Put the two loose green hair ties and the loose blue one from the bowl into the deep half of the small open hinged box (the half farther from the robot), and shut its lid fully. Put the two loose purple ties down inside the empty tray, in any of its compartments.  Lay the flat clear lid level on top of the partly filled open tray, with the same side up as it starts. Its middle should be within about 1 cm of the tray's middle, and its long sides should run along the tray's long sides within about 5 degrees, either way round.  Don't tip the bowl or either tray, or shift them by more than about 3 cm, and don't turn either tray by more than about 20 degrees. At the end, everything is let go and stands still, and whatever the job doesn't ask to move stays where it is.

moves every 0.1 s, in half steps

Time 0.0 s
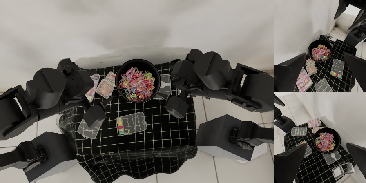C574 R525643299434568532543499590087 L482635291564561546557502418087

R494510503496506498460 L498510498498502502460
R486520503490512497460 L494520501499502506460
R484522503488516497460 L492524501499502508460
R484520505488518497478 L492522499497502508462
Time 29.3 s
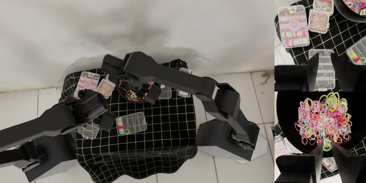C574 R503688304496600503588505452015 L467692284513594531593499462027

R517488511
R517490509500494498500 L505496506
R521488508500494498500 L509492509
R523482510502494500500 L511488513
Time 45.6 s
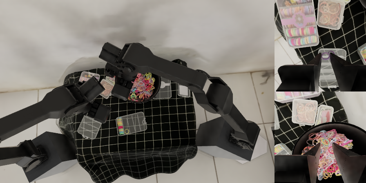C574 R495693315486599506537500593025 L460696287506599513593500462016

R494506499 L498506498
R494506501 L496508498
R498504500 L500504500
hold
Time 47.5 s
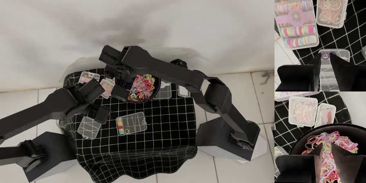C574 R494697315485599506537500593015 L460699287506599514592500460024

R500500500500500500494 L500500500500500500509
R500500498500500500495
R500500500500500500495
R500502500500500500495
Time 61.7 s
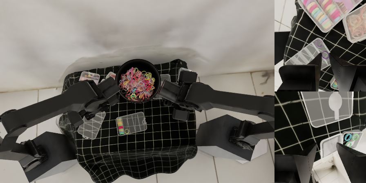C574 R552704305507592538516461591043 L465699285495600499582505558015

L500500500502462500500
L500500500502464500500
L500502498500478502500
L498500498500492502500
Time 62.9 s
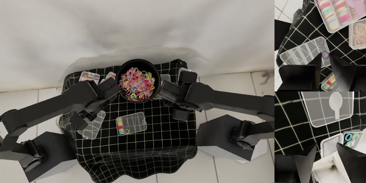C574 R552704305507592538516461591043 L466699285495600499568504573015

hold
L498502500500498500514
L498500500500498500510
L500500498500500500506
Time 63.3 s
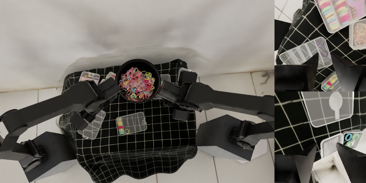C574 R552704305507592538516461591043 L465700285495600499568504573024

hold
hold
hold
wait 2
L492472497502500496500
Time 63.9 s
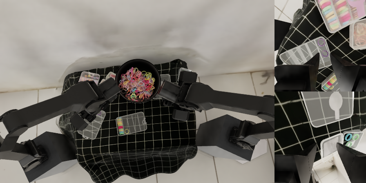C574 R552704305507592538516461591043 L465699285496600500568503573024

L487444493505500494500
L475436486513500483500
L464444481520500474500
L458450478521500470500
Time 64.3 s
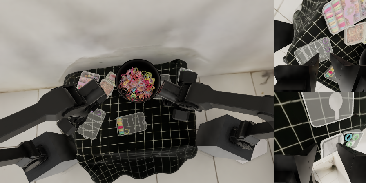C574 R552704305507592538516461591043 L459687281508599509567488573024

L456450478522500472500
L458448478522502472500
L456448478522500472500
L460452479520500474500
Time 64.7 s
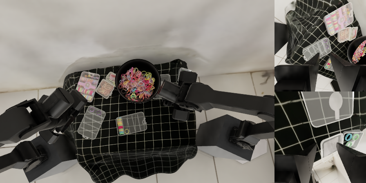C574 R552704305507592538516461591043 L450676277527593524563464569024

L464456479518500476500
L479476486511502487500
L494492497504500496500
hold
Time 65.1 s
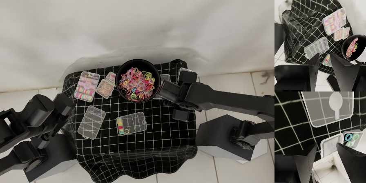C574 R552704305507592538516461591043 L447672275534589530560455566024

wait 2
R501500506
R503500510
R501498512
R501498512
R499488508506496505500
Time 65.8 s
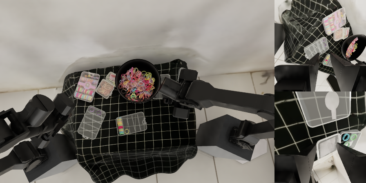C574 R552703307507592538517461591043 L447672275535589530560455566024

R499476506513492511500
R499470506515492515500
R501470506513492515500
R501472508513492513500
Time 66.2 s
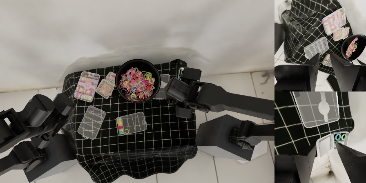C574 R552698309496588547515454588043 L447672275535589530560455566024

R501472510515490513500
R501472512515492513500
R501474514513492513500
R501476514507496507500
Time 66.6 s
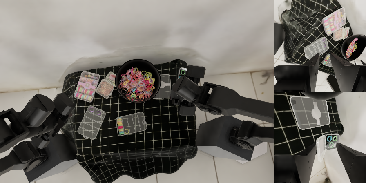C574 R552693311486583554515448584043 L447672275535589530560455566024

R505478516500500500500
R504480520491504491500
R506482524485506485500
R506488524482508483500
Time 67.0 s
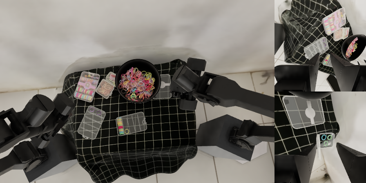C574 R553689315493587549514453587043 L447672275535589530560455566024

R506492524483508485500
R508498525485508485500
R506504526485506485500
R506506526485506487500
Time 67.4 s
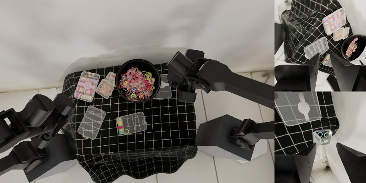C574 R554689320505592539515461591043 L447672275535589530560455566024

R506508526487506487500
R506512524487506487500
R506514522487508487500
R503508514491504491500
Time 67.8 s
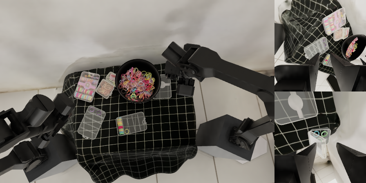C574 R556691325515594530515468593043 L447672275535589530560455566024

R503506512491504493500
R503508514489504491500
R505510514489504491500
R505508512493504493500
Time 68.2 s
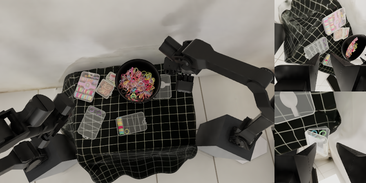C574 R557693327521595523516473595043 L447672275535589530560455566024

R503508512494504495500
R501508510494502495500
R503508508496502496500
R501506506
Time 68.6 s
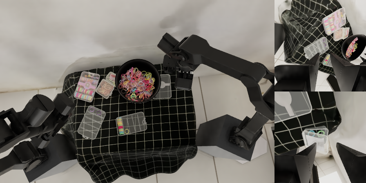C574 R557695329525595520517476595043 L447672275535589530560455566024

R500506504
R501506506
R502508504
R502508504
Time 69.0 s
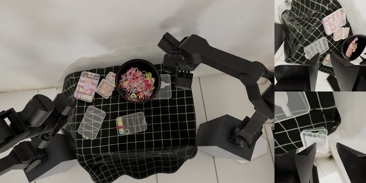C574 R557696330524595520518476595043 L447672275535589530560455566024

R500508504
R500508504
R500506502
R500504502
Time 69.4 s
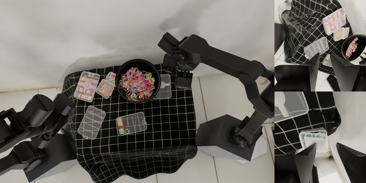C574 R558697330524595520518476595043 L447672275535589530560455566024

R500508502
R500510502
R502510502
R500508502
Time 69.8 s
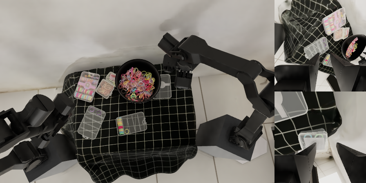C574 R558699331524595520518476595043 L447672275535589530560455566024

R502506502
hold
hold
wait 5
R498504500
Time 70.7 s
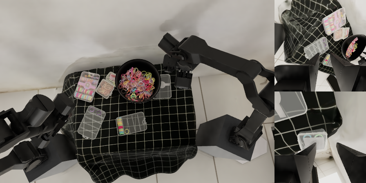C574 R558699331524595520518476595043 L447672275535589530560455566024

R498506500
R500504500
R502504500
R502504498
hold
R500504498
hold
R502504498
R502504500
R504504498
hold
R485478489
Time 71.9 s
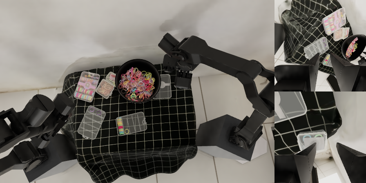C574 R557699331524595520517475595043 L447672275535589530560455566024

R470452479500500504500
R468456481503500506500
R476476482502498504500
R483490491
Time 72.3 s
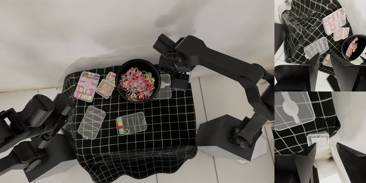C574 R552693327522595521517475595043 L447672275535589530560455566024

R483492489500500504500
R481492490
R477498486503500506500
R475500486505500510500
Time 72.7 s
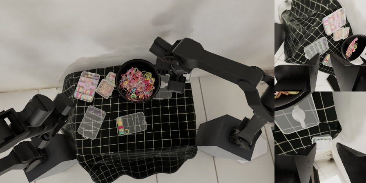C574 R548692325518596523518474595043 L447672275535589530560455566024

R477506486505500512500
R477508490505500512500
R479512488505498510500
R479514488505498510500
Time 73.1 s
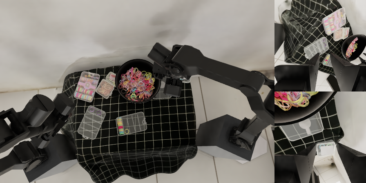C574 R544693323511596526520472594043 L447672275535589530560455566024

R479514488505500510500
R479514488505500510500
R479514488505500510500
R479512488505498510500
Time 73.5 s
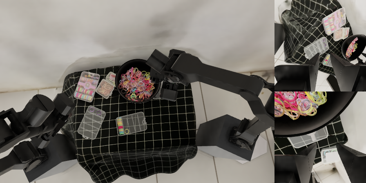C574 R539696320505595530521470593043 L447672275535589530560455566024

R487508493503500506500
R490506495503500506500
R489510493503500506500
R487510493503500506500
